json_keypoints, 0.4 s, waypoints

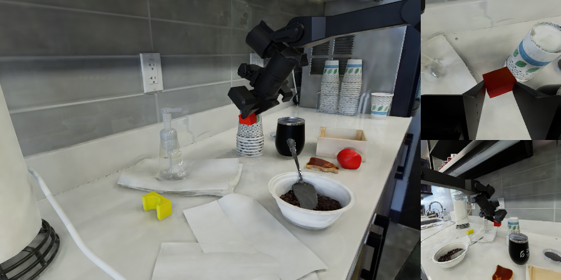R 522 44 153, 60 -1 -80, -2 -100 1, 37. Camera 59 535 302, 76 -58 -31, -61 -79 -3
{"arm": {"points": [449.5, 45.3, 248.5, 522.2, 72.1, 152.5, 521.2, 15.0, 152.8]}}

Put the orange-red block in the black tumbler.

{"arm": {"points": [419.3, -58.5, 264.2, 494.1, -40.6, 168.4, 488.5, -93.1, 168.8]}}
